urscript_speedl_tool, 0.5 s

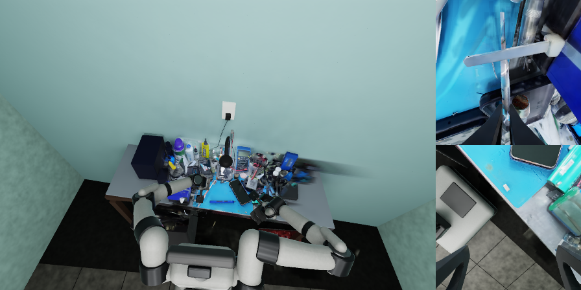R 250 1084 401, -17 97 20, 77 0 64, 84. L -95 1162 604, -30 88 37, -95 -31 -3, 7. Camera 1203, 2 78 63, 100 -3 0

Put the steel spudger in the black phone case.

speedl(in_tool([0.000, 0.000, 0.000, 0.00, 0.00, 0.00]), a=5) # right
rq_move(17) # right
speedl(in_tool([-0.126, 0.027, 0.022, 0.29, 0.09, -0.34]), a=5) # left
rq_move(255) # left
